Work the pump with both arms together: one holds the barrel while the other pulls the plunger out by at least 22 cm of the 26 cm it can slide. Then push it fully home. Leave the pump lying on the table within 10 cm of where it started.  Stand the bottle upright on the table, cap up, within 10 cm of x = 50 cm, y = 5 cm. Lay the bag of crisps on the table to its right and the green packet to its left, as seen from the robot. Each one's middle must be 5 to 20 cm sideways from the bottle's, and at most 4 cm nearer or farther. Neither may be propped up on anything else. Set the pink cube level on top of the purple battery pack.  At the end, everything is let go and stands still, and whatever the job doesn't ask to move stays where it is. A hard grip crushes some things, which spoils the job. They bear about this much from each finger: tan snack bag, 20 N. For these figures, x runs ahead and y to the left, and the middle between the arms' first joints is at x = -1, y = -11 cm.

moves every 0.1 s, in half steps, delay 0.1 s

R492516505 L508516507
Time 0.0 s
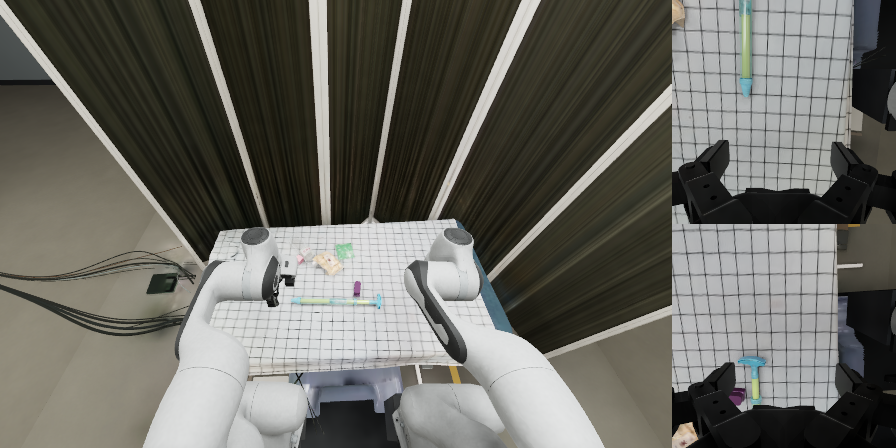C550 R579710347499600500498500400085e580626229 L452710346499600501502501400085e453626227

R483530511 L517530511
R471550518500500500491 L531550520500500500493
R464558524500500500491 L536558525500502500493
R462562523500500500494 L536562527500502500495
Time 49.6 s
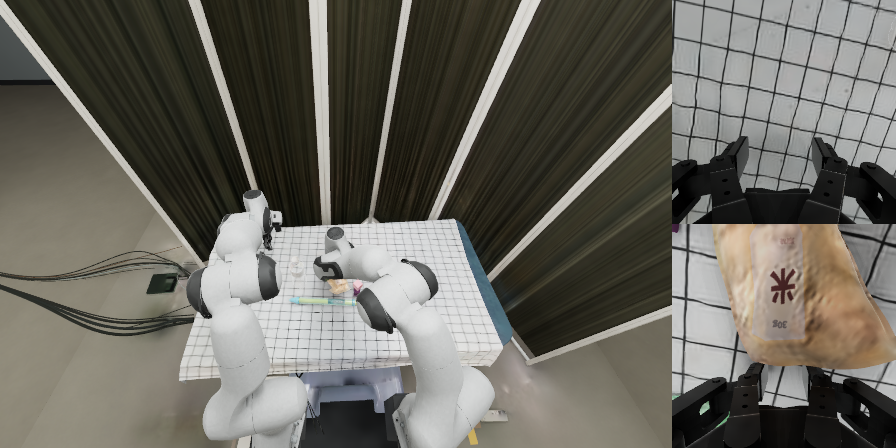C550 R500780414498599513403501477031e543652320 L422754428501600501519501402054e442643320

hold
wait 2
R500484502 L516500503
R500466506 L532502504
R512446501 L556504506
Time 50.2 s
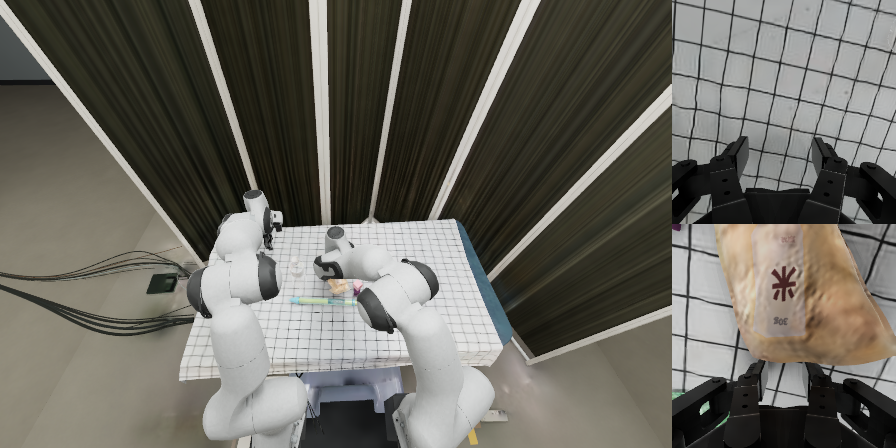C550 R500778415497599513403500477031e544651319 L423754428501600501519501402054e443643320

R524438496498498500500 L568506507
R529440492498496500500 L568506509
R541458481498494498509 L564504509
R552474470498492498509e520464469 L562506508
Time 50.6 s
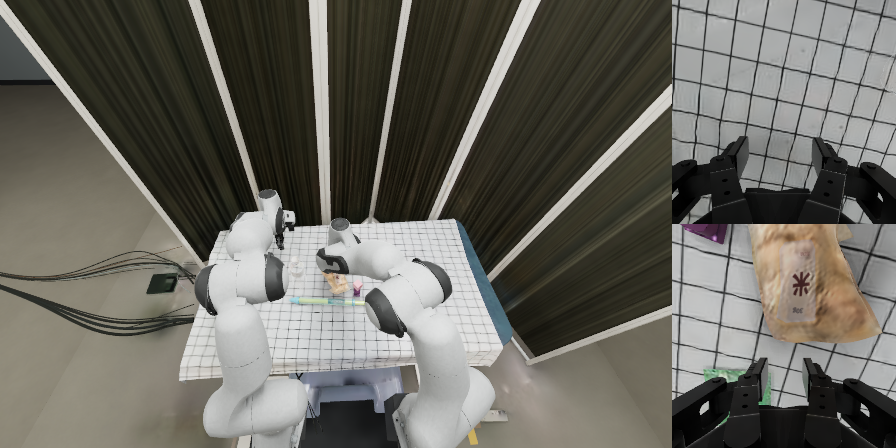C550 R504766414497599512403500475033e548644315 L437755430501600501519501402054e447643321

R563480462498492498506 L566506509
R540482477 L546504507
R536480476498496500507 L544502507
R546482471496494498507 L550502508
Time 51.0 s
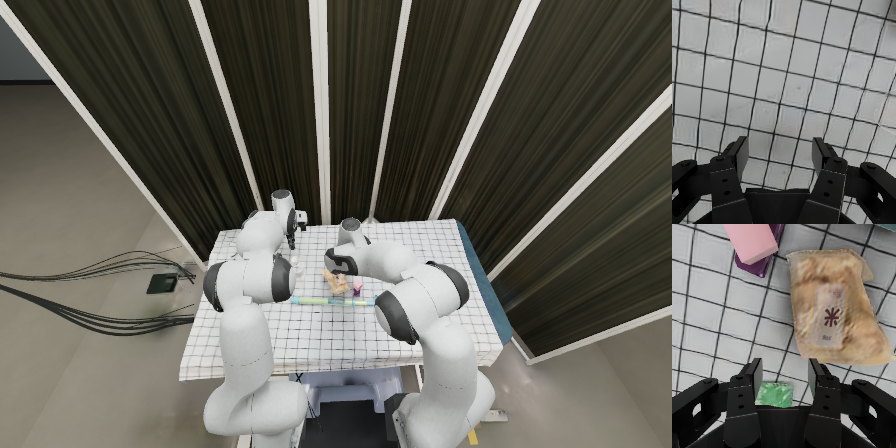C550 R514762409497599511404500471040e552637310 L449756431501600501519501402054e450643322

R565476465496492498500 L570506509
R544478475 L550506508
R538484475498496498507 L540504507
R546484471498494498507 L548502507
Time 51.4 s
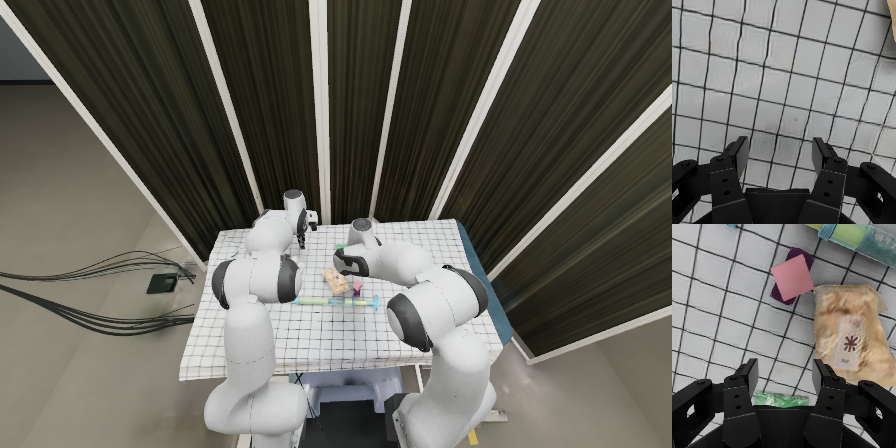C550 R524758403497600509406500467047e558632304 L460757433501600501519501402054e454645323

R565472465496492498505 L574504509
R546476477 L554504506
R538482477498496498507 L540504507
R544484473498492498507 L544502507
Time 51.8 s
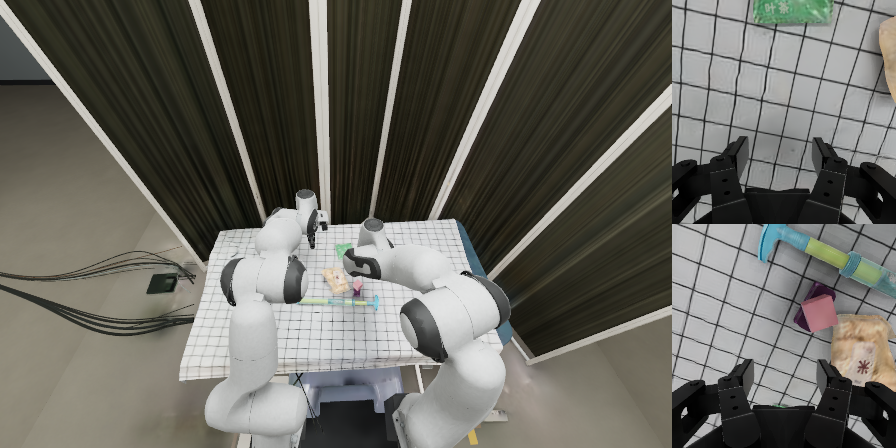C550 R534753397498600507407500463056e564626298 L472758434501600501519501402054e459647325

R565476463498492498500 L572504509
R546476475 L554504506
R538482477498496500507 L542504507
R544484473496492498507 L543502509
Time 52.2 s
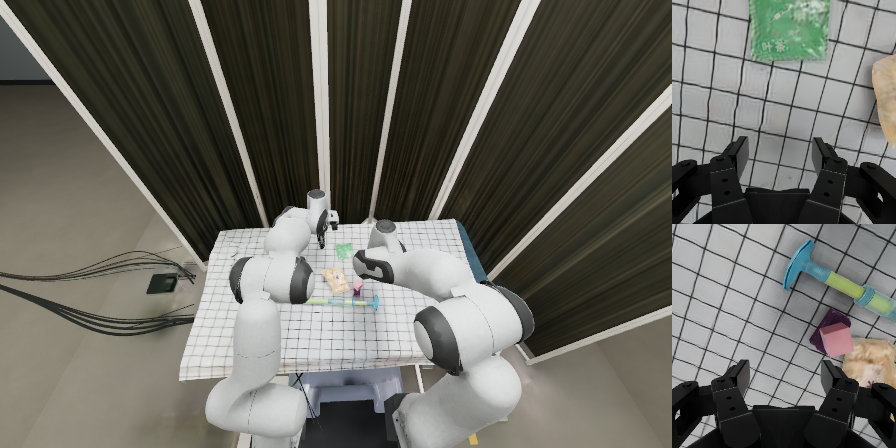C550 R543749392498600506409501459062e569623292 L483759435501600501519501402054e462649327

R565474465496492498505 L570504509
R544478475 L554504506
R536482475498496500507 L542504507
R546482473496492498507 L545504509
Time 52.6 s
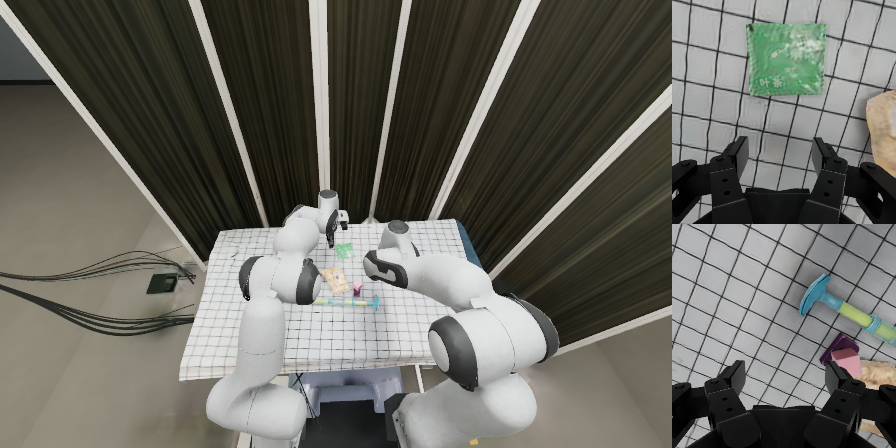C550 R553745385498600504411500455070e575620284 L495760437501600501519501402054e467653329

R567474465496492498505 L572504509
R546478475 L554504506
R534486478498496498507 L538502507
R531488480498494498507 L529502508
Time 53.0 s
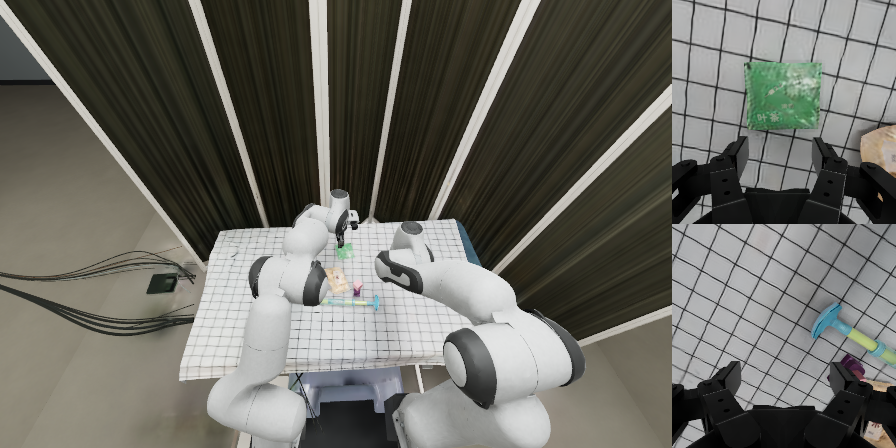C550 R563741380499600502413500451076e580619277 L506761438501600501519501402054e471657330

R542482479498496498506 L544502505
R535482480498496500500 L542502503
R525490486 L526500504
R519494491 L514500505
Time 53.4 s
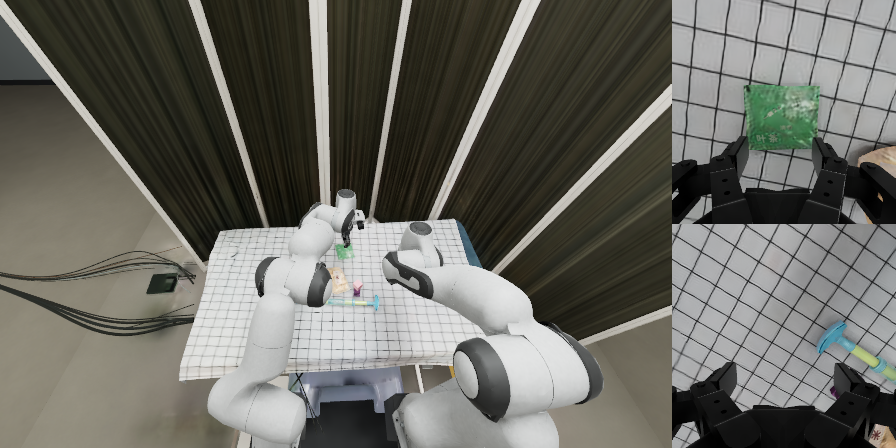C550 R569738376499600501415500448083e582618272 L513761439501600501519501402054e474660331

R517494491500498498500 L516502503
R515494491 L516500501
R515494491 L516500501
R517494493498498500500 L514500501
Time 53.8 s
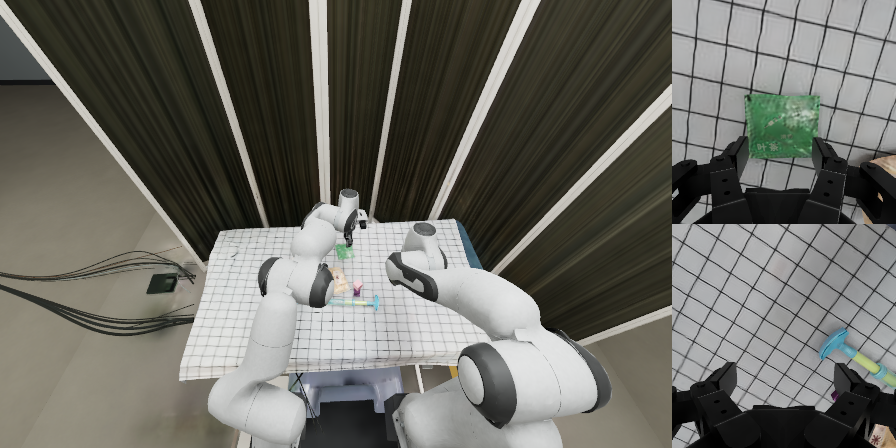C550 R572737374500600500415500447083e583618269 L516762440501600501519501402054e475662332

R515494493 L514500501
R512494495 L512500501
R506496496 L506498500
R504498498
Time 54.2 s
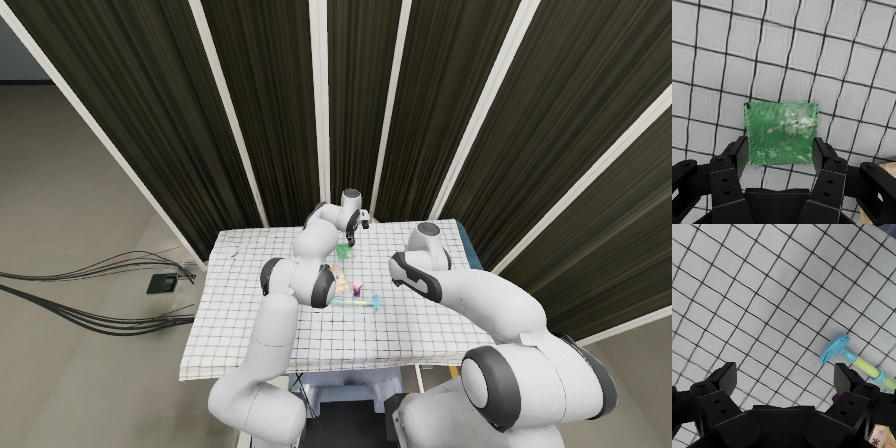C550 R574736373499600500416499446083e584618268 L519762440501600501519501402054e476663333

hold
hold
hold
hold
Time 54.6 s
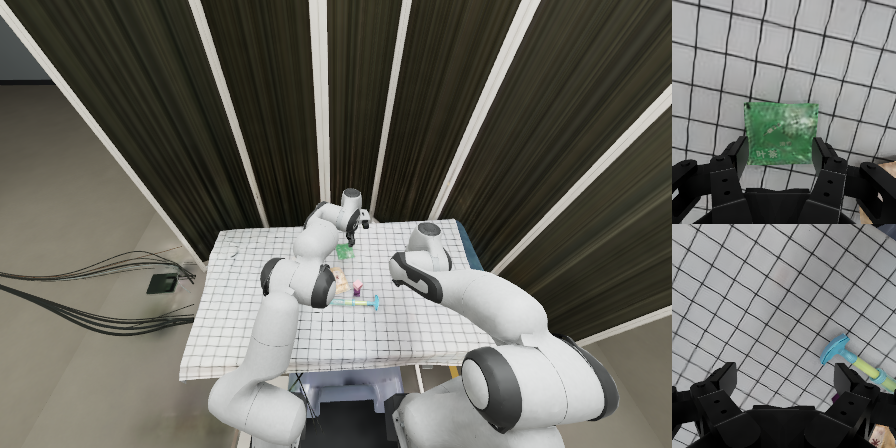C550 R574736373499600500416499446083e584618268 L519762440501600501519501402054e477664333

hold
L512508503
L522516506
L541530511
L553536514
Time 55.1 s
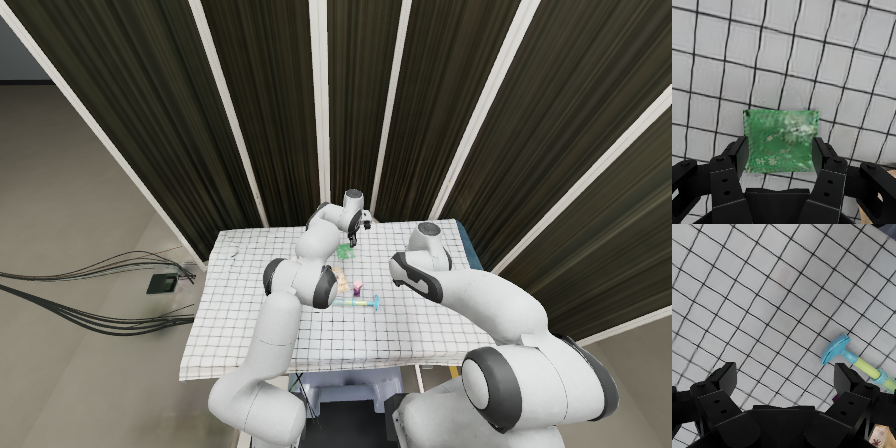C550 R575735373500600500416500446083e584618268 L522764441501600501519501402054e478667334

L549532514
L529534510
L510532507
L504532506
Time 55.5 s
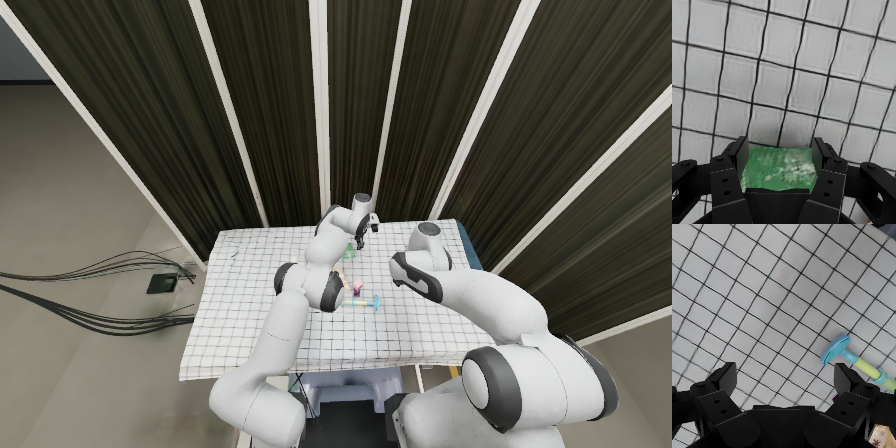C550 R575735373500600500416500446083e584618268 L530772442500600501519501402054e483677336

L510528505
L510520503
L506516502
L502512502
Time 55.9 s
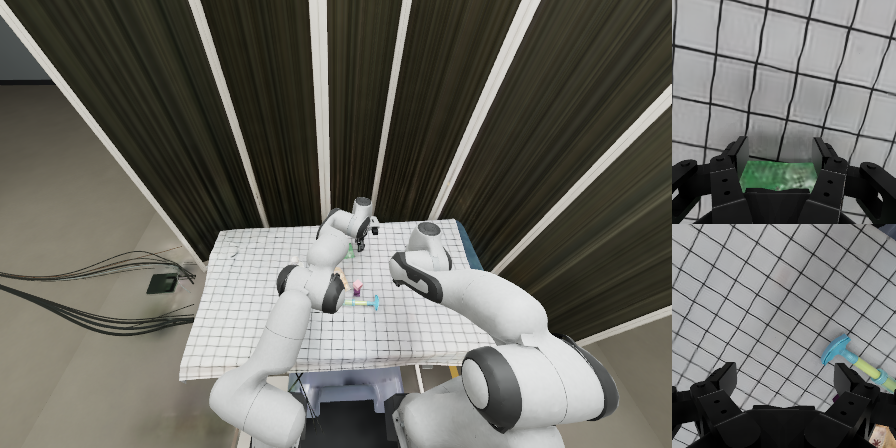C550 R575735373500600500416500446083e584618268 L532777443500600500519500402054e484682337

L502512502
L502514502
L500514502
L500512502
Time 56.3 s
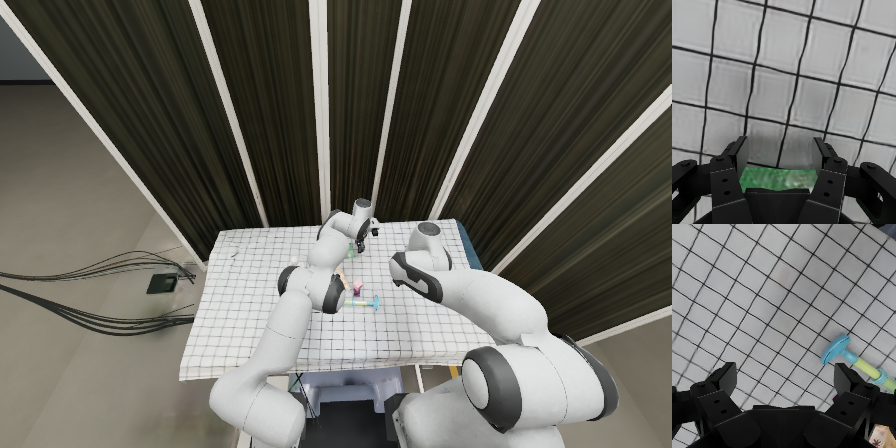C550 R575735373500600500416500446083e584618268 L532780443500600500519500402054e484684337

L500504502
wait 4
L500508500
L500514500
L500514500
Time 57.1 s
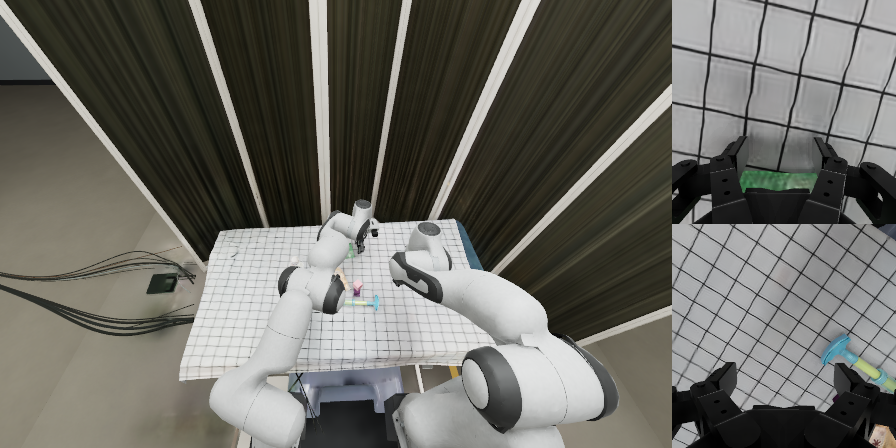C550 R575735373500600500416500446083e584618268 L532781443500600500519500402054e484685337

L500508502
L500502502
L500504502
L500508500
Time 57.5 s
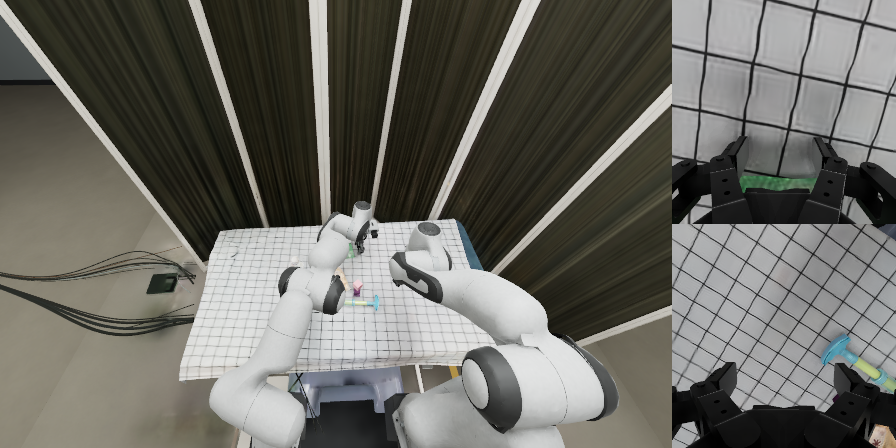C550 R575735373500600500416500446083e584618268 L532783443500600501519501402054e484686338

L500508500
L500500500
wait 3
L490500497
L480500497
L465500491498504502500
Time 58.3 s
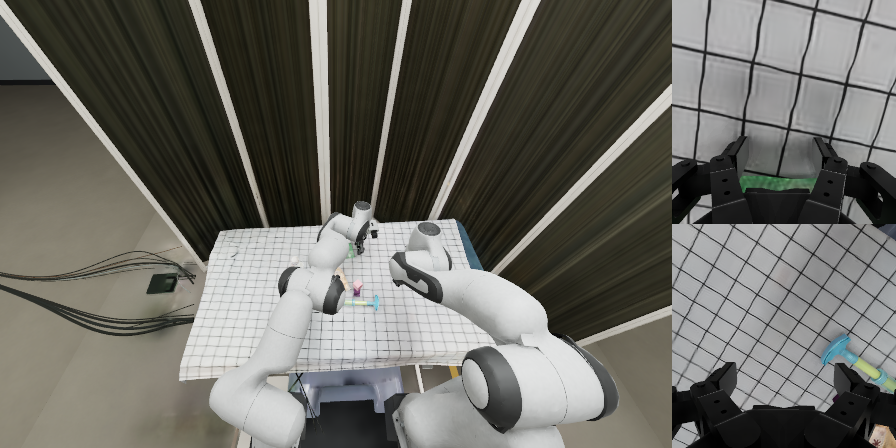C550 R575735373500600500416500446083e584618268 L531783443500600501519501402054e484685338

L459500489498508502500
L457500485500512500500
L453500485500514500500
L449500484500516500500
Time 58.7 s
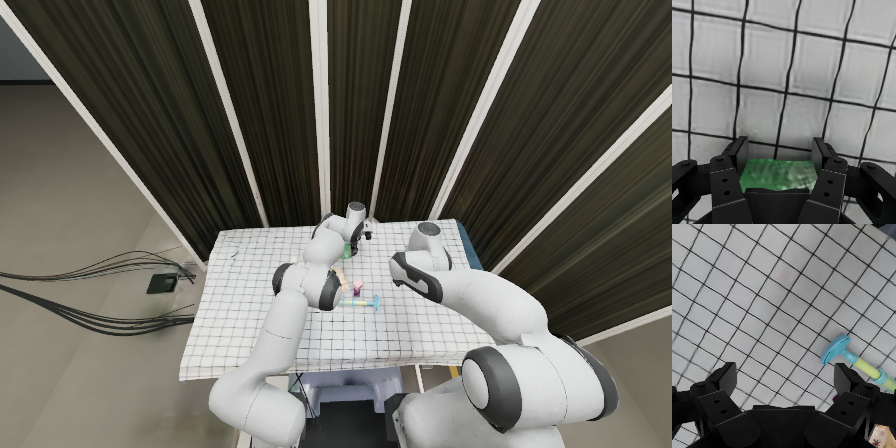C550 R575735373500600500416500446083e584618268 L523783441499600500513500401054e480678337

L451498486500516500500
L453500487500516498500
L453500487498516498500
L451500490498514498500
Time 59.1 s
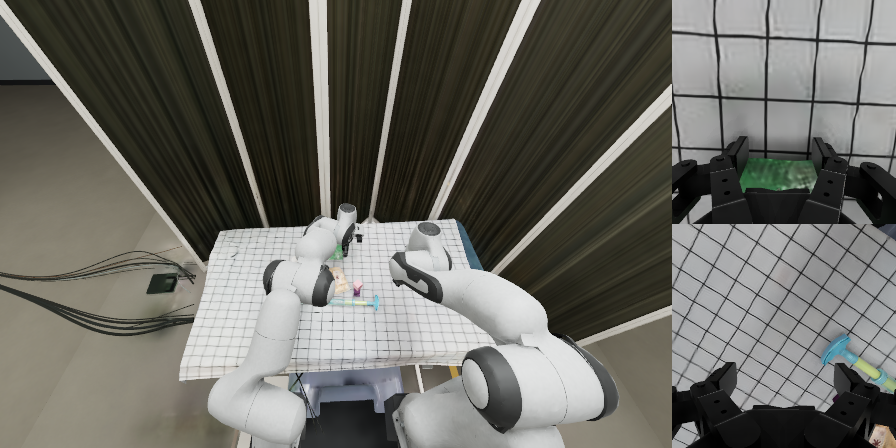C550 R575735373500600500416500446083e584618268 L512783439499600500501500400054e475671336

L450500492500514500500
L452500495500510500500
L452500499
L452500503500498498500
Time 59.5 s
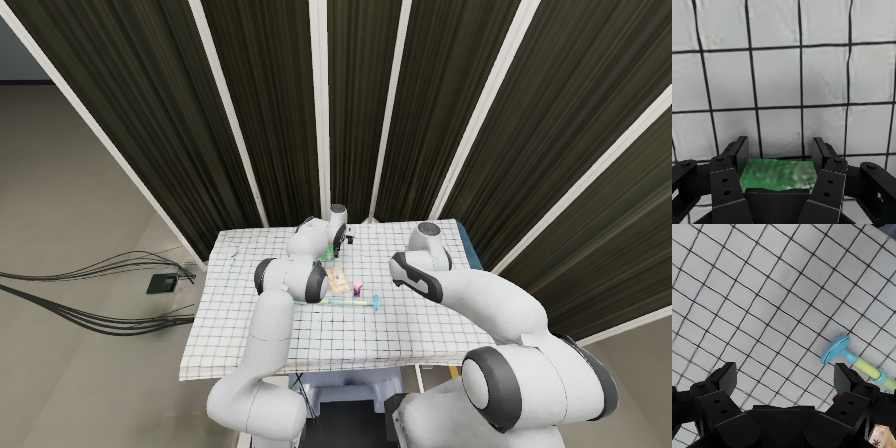C550 R575735373500600500416500446083e584618268 L502783438499600500493500400054e470667336

L450500504500496498500
L500500500500500500500
L500500500
L526500496
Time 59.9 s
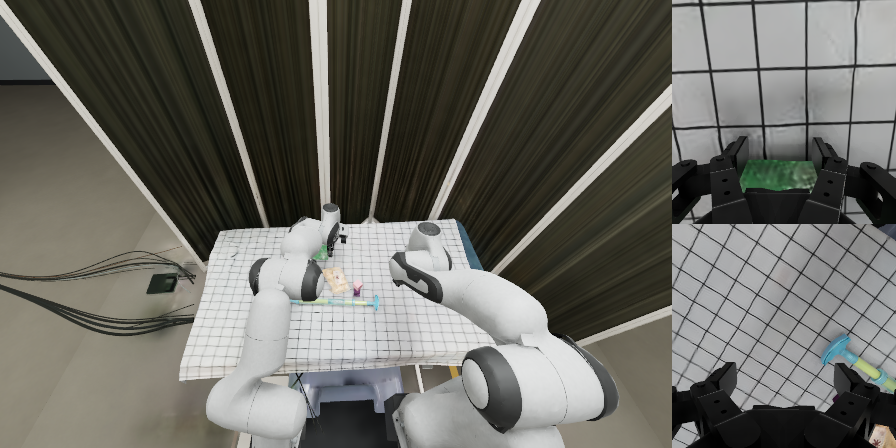C550 R575735373500600500416500446083e584618268 L497783438499600500494500400054e467666336

L508500499
L490502501
hold
hold
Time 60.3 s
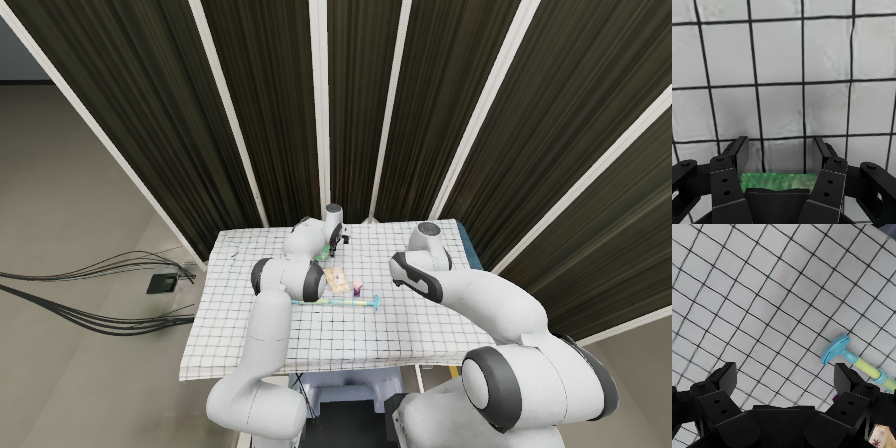C550 R575735373500600500416500446083e584618268 L498783438499600500493500400054e469666336

hold
hold
hold
L492498499
L486496501
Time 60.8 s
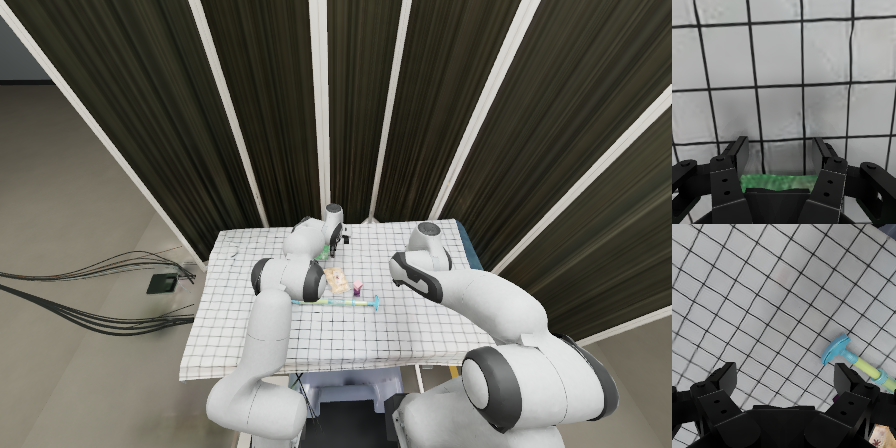C550 R575735373500600500416500446083e584618268 L499783438499600500493500400054e468666336

L476496500500498500500
L470498500
L466498500500496500500
L464500501502494498500
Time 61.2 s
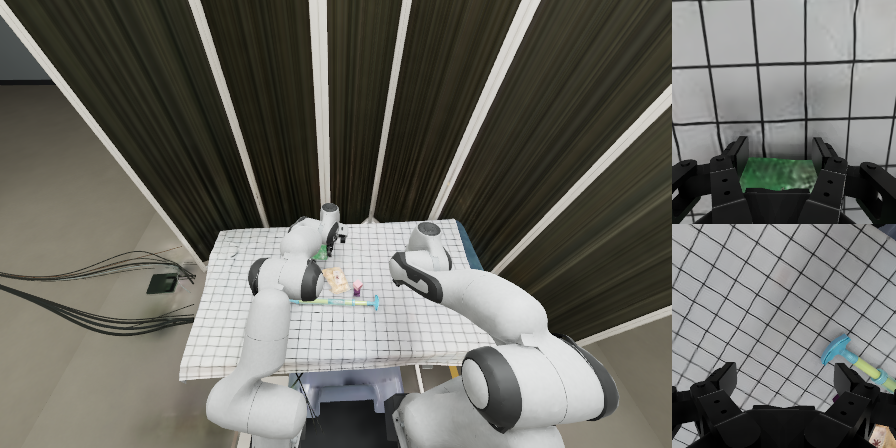C550 R575735373500600500416500446083e584618268 L494783438499600499494499400054e467666336

L464498501502494498500
L464500501500494500500
L464498501500494500500
L464498501500494500500
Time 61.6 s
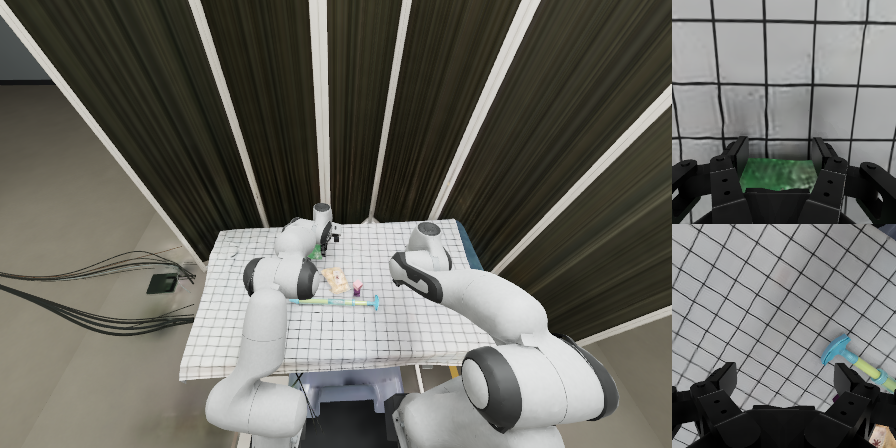C550 R575735373500600500416500446083e584618268 L486783439500600500500500400054e464665336

L464498501
L464498501500496500500
L464500499500494500500
L464498499500494500500
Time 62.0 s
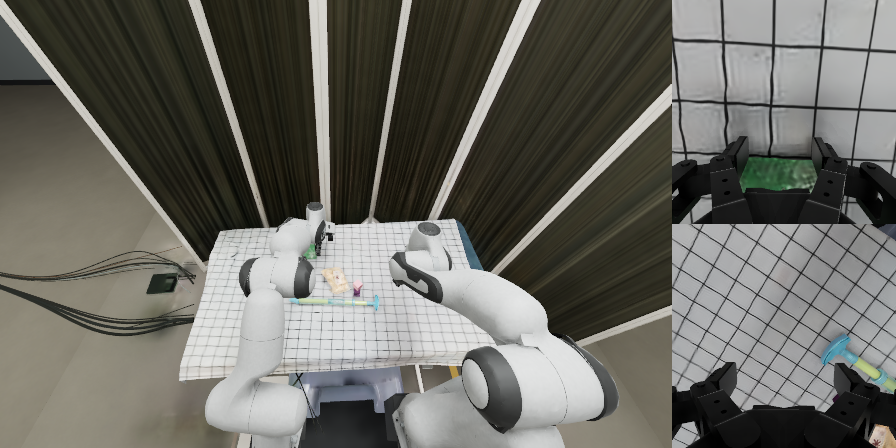C550 R575735373500600500416500446083e584618268 L478783440500600500503500400054e461664336

L464498499500494500500
L464498499502494500500
L462500497500494500500
L464500497500494500500
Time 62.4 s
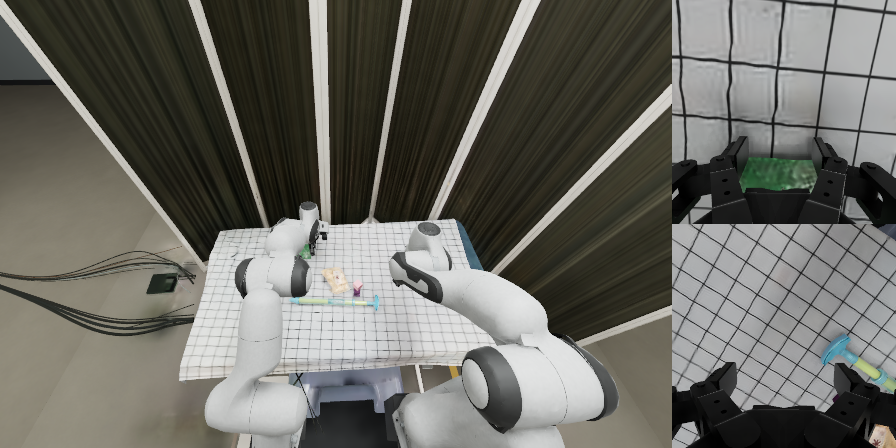C550 R575735373500600500416500446083e584618268 L470783440499600500508500400054e458664336

L466498500500492500500
L470498500500490500500
L470498502500482500500
L468498504500474500500
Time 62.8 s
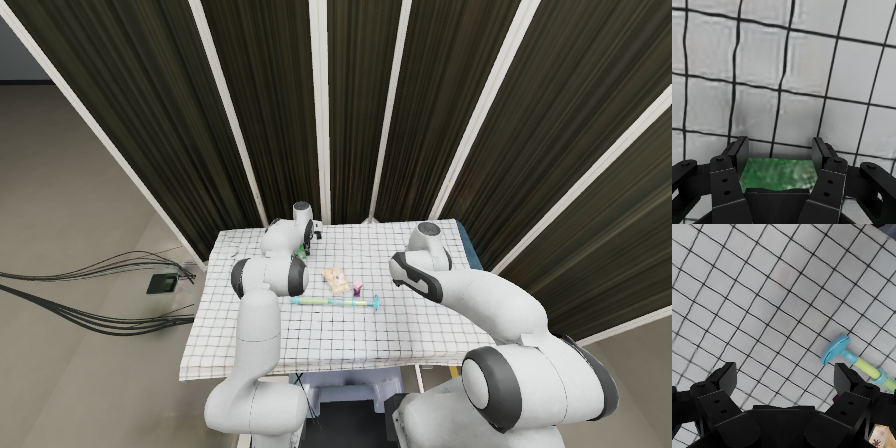C550 R575735373500600500416500446083e584618268 L463783440500600500515500401054e456664336

L464498505500470500500
L464500505500470500500
L464502503500470500500
L464500501500470500500
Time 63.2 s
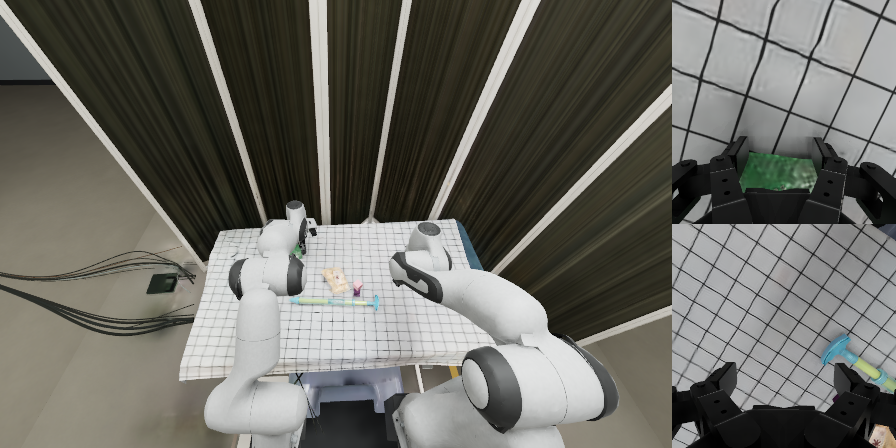C550 R575735373500600500416500446083e584618268 L456783441500600500537500407054e454664336

L464500497500470500500
L464500495500470500500
L464500493500470502500
L465500489500468502500
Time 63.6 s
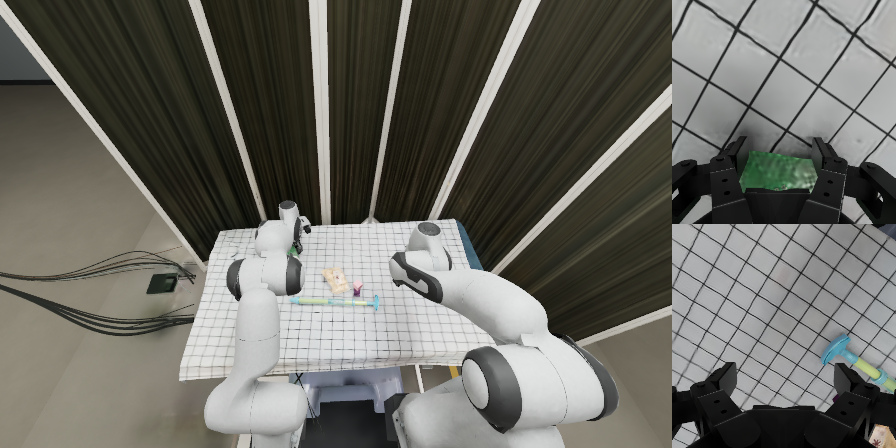C550 R575735373500600500416500446083e584618268 L448783441500600500557500418054e453664336

L465500487500468500500
L465500485500470500500
L465500483502470500500
L467500482502470500500
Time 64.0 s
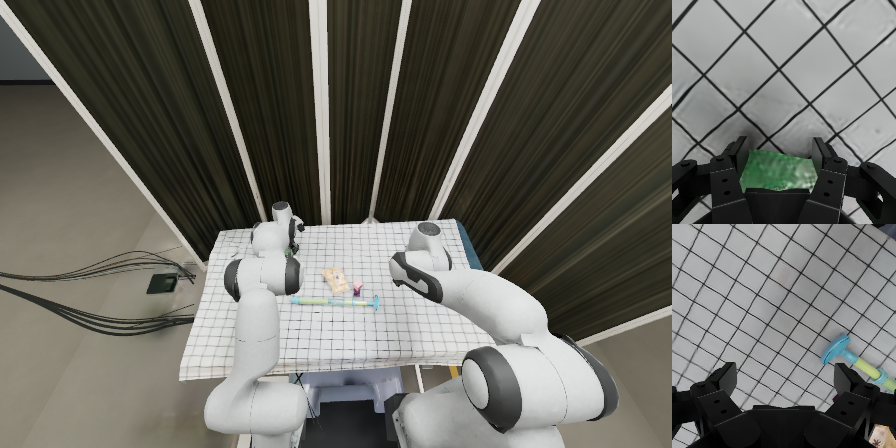C550 R575735373500600500416500446083e584618268 L441783439500600499574500433054e452663336

L470500478500470500500
L468500476500470502500
L470500476500470502500
L472500474500470500500
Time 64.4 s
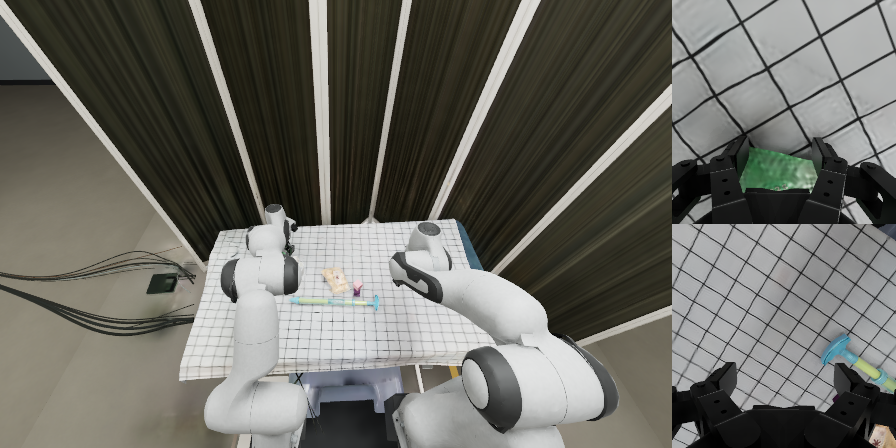C550 R575735373500600500416500446083e584618268 L435783436500600499586500449054e451660335

L474500472500470500500
L474500470500468500500
L476500468500468502500
L478500466500470502500
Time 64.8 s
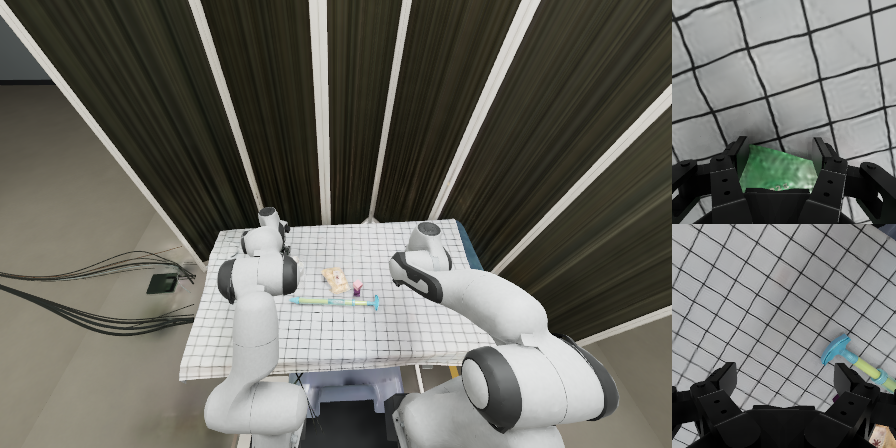C550 R575735373500600500416500446083e584618268 L428783430500600499596500473054e451657333

L480500467502470502500
L482500465502470500500
L484500467500474500500
L488500469500478500500
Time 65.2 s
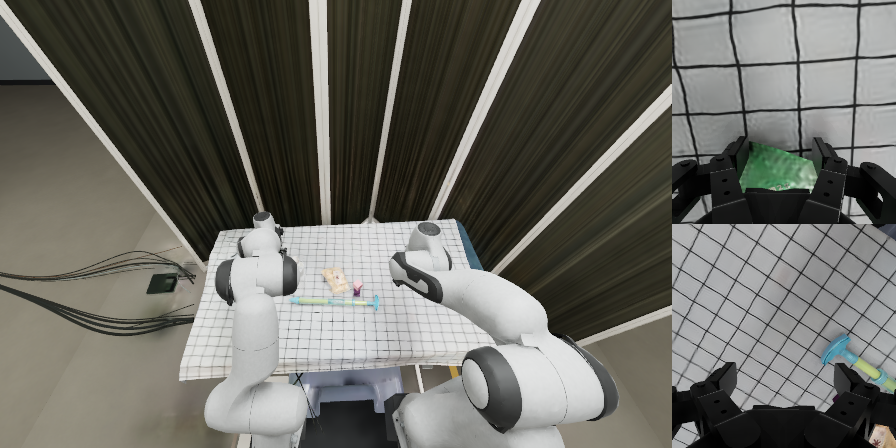C550 R575735373500600500416500446083e584618268 L424783424500600499600500495054e451653330

L496500466500488500500
L501500460
L501498458
L499500460
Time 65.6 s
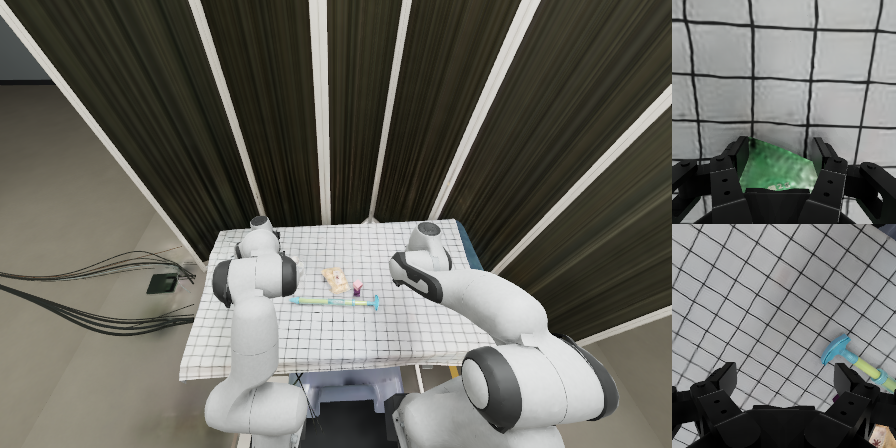C550 R575735373500600500416500446083e584618268 L423783418500600499600500502054e451650328

L501500460
L503500460
L502500472
L500500478
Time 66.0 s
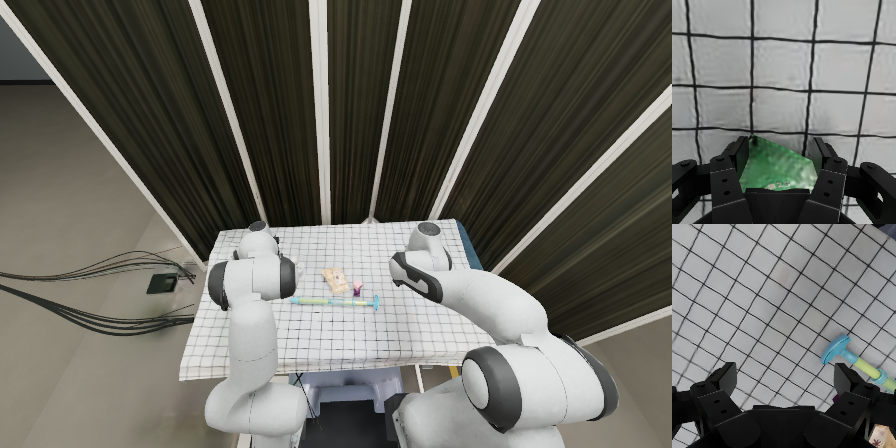C550 R575735373500600500416500446083e584618268 L423783410500600499600500502054e452646325

L499500480
L500500474
L500500478
L501500484
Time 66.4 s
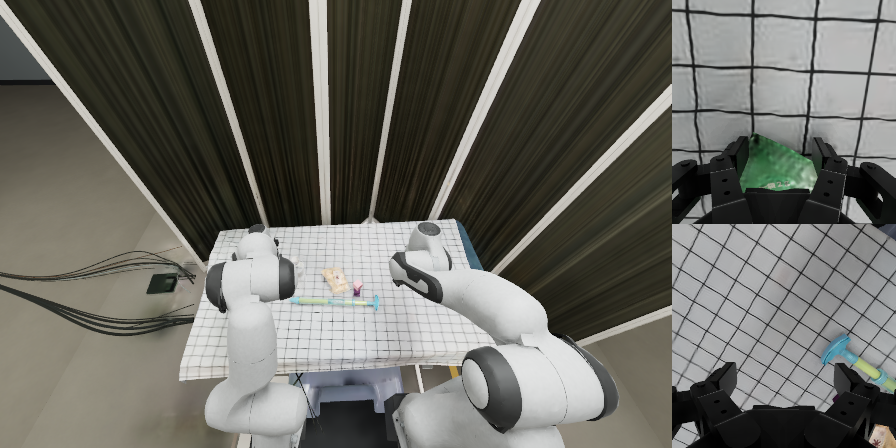C550 R575735373500600500416500446083e584618268 L423783406500600499600500502054e452644323

L501500484
L501500482
L499500480
L501500488
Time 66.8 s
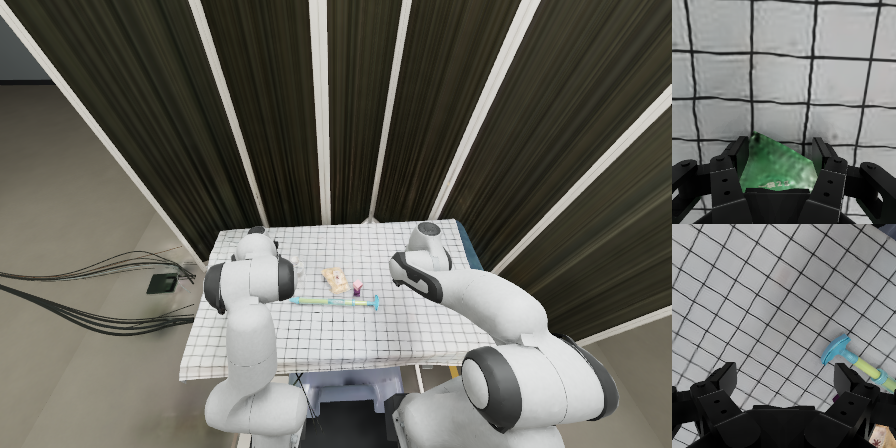C550 R575735373500600500416500446083e584618268 L423783403500600499600500502054e452643322

L500500494
hold
hold
hold
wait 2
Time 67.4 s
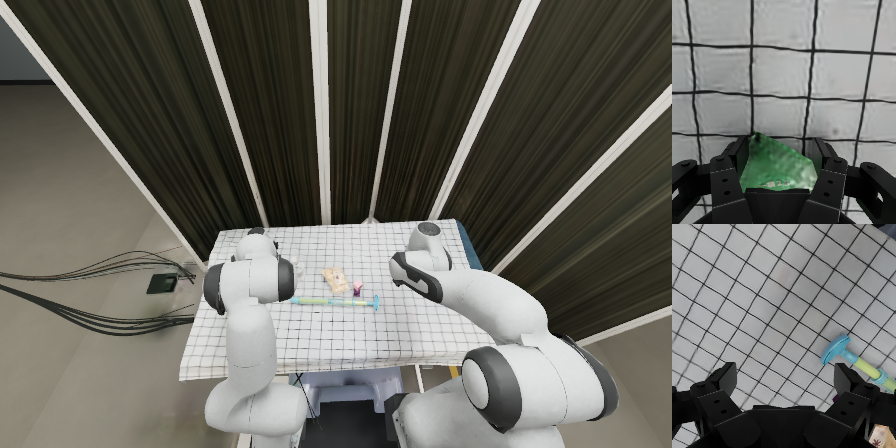C550 R575735373500600500416500446083e584618268 L423783403500600499600500502054e452642321

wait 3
L500486498
L500472498
L490438495
L480416493
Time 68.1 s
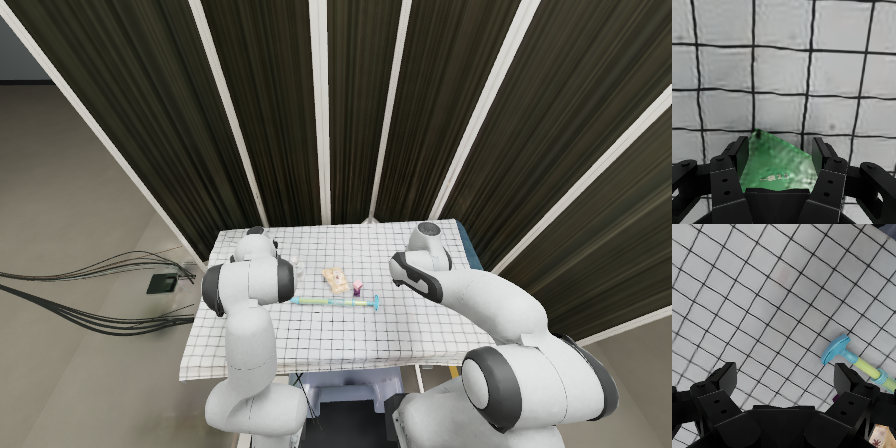C550 R575735373500600500416500446083e584618268 L423780402500600500600500502054e452641320

L463402487500500502507
L455406483498500502507
L453416481498500502511
L455420485498500500506
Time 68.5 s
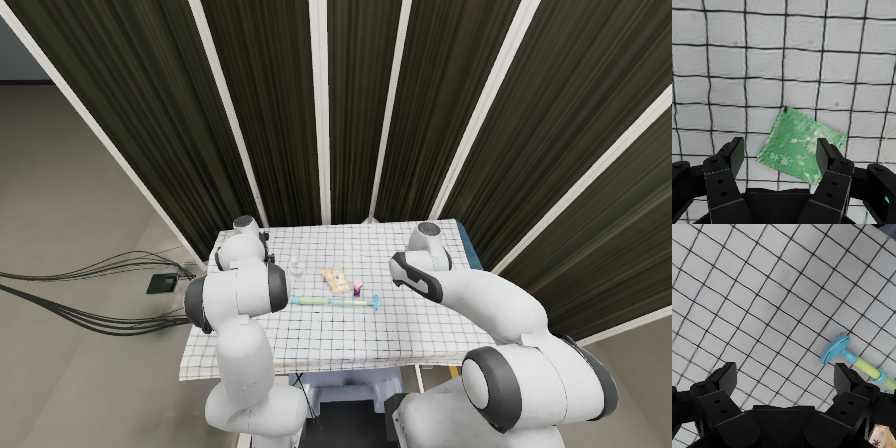C550 R575735373500600500416500446083e584618268 L417762400500600500600500502061e450632309

L467440490500500500507
L478462492
L492488497
hold
